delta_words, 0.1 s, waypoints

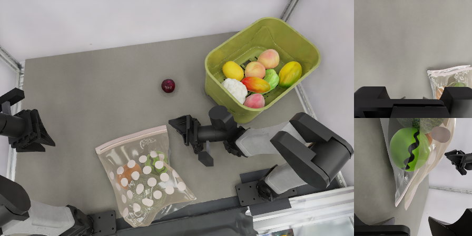R 0 760 284, -92 38 2, -38 -92 5, 70. L -395 684 185, 30 95 11, 88 -32 35, 36. Camera 826, 1 92 38, 100 -1 0

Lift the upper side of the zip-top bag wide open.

R left 3 up 2 away 2 tipaway 2 tipleft 1 open 2 L left 1 down 1 tipaway 0 open 1
